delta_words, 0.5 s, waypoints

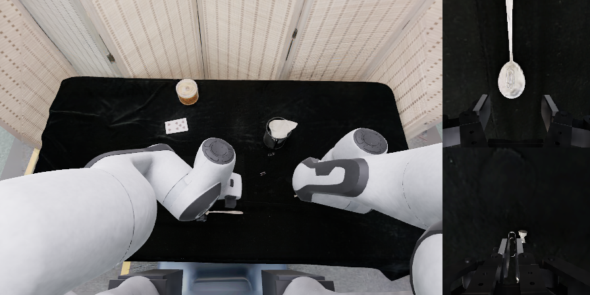R 307 793 221, 0 100 -1, 35 0 -93, 7. L -74 768 145, -19 97 -16, -4 -17 -99, 51. Camera 849, -1 91 41, 100 1 0

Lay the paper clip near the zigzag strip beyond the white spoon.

R left 178 up 16 near 6 tipaway 1 ccw 38 close 7 L left 172 up 123 away 16 tipaway 7 ccw 5 tipright 30 open 1
